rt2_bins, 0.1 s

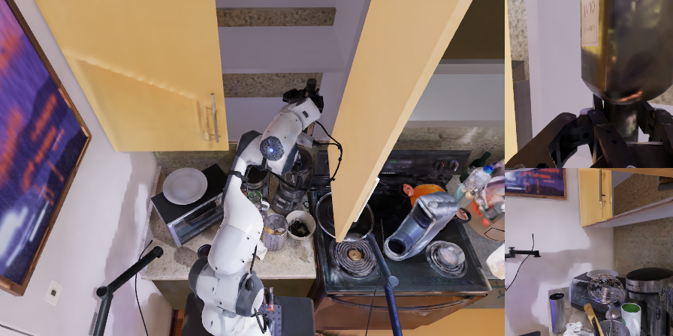R 601 -222 844, 89 -43 -15, 44 90 0, 29. Camera -254 -26 1528, 61 0 -79, 0 -100 0

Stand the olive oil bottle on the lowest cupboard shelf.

0 138 128 127 128 128 129 254
